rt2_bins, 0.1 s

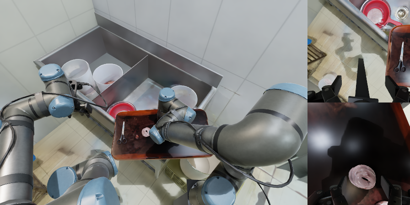R 340 -94 21, -15 -2 -99, -92 37 13, 73. L 306 337 199, 0 0 -100, 10 -100 0, 88. Camera -85 -48 939, 56 2 -83, 6 -100 2

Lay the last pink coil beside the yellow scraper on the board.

0 128 128 130 128 128 128 42 128 128 128 128 128 128 0
